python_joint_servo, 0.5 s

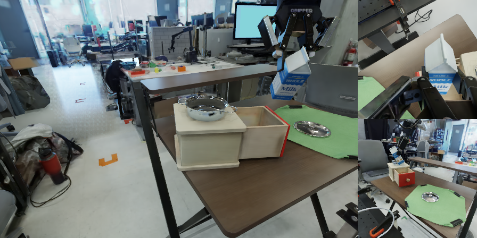R joints -18 24 27 -105 5 108 32, 533 119 227, -37 23 -90, 45 89 4, 37. Camera 270 452 300, 84 -30 -46, -35 -94 -2
arm.servo_j([-0.319, 0.425, 0.469, -1.832, 0.090, 1.879, 0.567])
arm.gripper.move(0.037)

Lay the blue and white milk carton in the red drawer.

arm.servo_j([-0.247, 0.457, 0.494, -1.763, -0.143, 1.866, 0.314])
arm.gripper.move(0.000)
